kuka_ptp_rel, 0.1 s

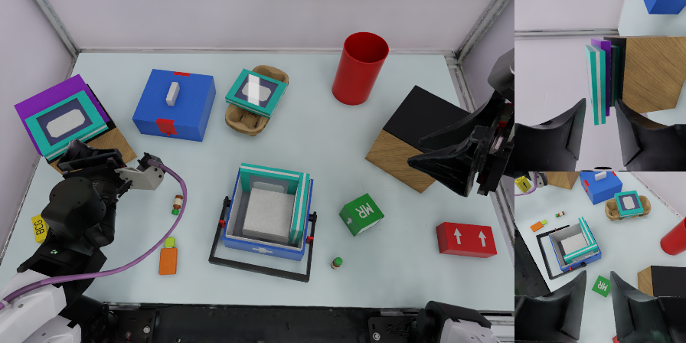R joints -12 58 76 -65 -59 -42, 223 -214 335, 52 76 -38, 83 -56 0, 34. L joints -17 50 13 24 -30 81, 300 338 187, 96 23 -17, -15 -11 -98, 40. Camera 0 -2 707, 45 2 -89, 2 -100 -1

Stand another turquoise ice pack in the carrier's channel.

R: GRIP(33.9)
L: PTP_REL {A1 -0.12, A2 0.15, A3 0.01, A4 0.12, A5 -0.15, A6 -0.02}
L: GRIP(40.2)
